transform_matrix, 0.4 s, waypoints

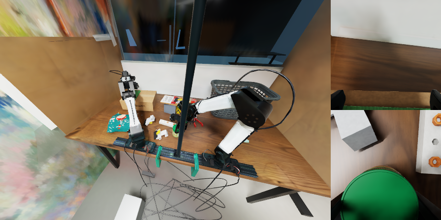R 168 22 72, 4 41 -91, 100 -10 0, 66. L 589 568 156, 78 10 -62, 13 -99 0, 89. Camera -296 9 621, 76 17 -63, 22 -98 0
right matrix: 0.089 0.995 0.038 0.168 0.908 -0.097 0.407 0.022 0.409 -0.002 -0.913 0.072; gripper: 0.066
left matrix: 0.614 0.125 0.779 0.589 0.075 -0.992 0.100 0.568 0.786 -0.003 -0.619 0.156; gripper: 0.089

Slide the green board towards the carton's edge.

right matrix: 0.094 0.992 0.081 0.182 0.891 -0.120 0.438 0.027 0.444 0.031 -0.895 0.119; gripper: 0.055
left matrix: 0.614 0.125 0.779 0.589 0.075 -0.992 0.101 0.568 0.786 -0.004 -0.618 0.157; gripper: 0.090
